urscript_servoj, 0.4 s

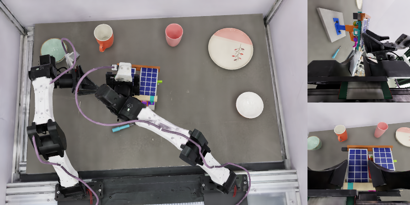R joints 56 130 128 -43 55 39, 417 81 219, 89 -12 -43, -13 -99 -1, 69. L joints 8 120 107 -81 71 7, 381 198 217, 10 -94 -34, 0 -34 94, 29. Camera -14 -11 1441, 26 -1 -97, -5 -100 0
servoj([0.9792, 2.2686, 2.2417, -0.7523, 0.9568, 0.6823]) # right
rq_move(51) # right
servoj([0.1369, 2.0916, 1.8706, -1.4157, 1.2317, 0.1202]) # left
rq_move(168) # left

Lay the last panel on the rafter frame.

servoj([0.9632, 2.2933, 2.2814, -0.7529, 0.9466, 0.6615]) # right
rq_move(171) # right
rq_move(166) # left
